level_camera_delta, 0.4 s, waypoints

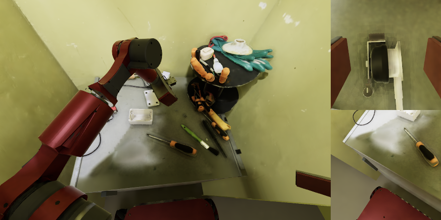R 180 173 -20, -62 67 41, 73 30 62, 92. L 66 444 357, 51 82 25, 43 1 -90, 50. Camera 508, 8 85 53, 100 -9 0

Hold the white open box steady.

R498506508502496498499 L498506499499499500499
